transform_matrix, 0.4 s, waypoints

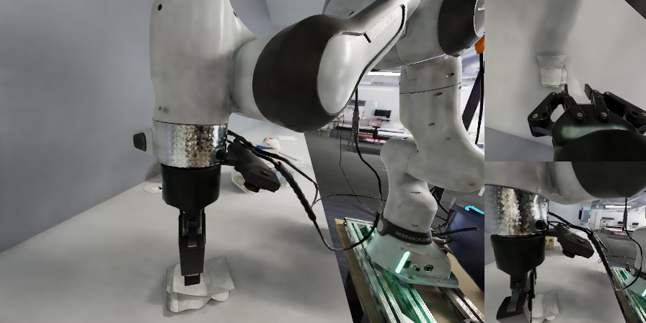R 480 414 131, -1 -1 -100, -49 87 0, 46. Camera 361 631 375, 23 -93 -29, -96 -26 8
matrix: -0.871 -0.491 -0.008 0.480 -0.491 0.871 -0.005 0.414 0.009 -0.001 -1.000 0.131; gripper: 0.046

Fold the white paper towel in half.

done
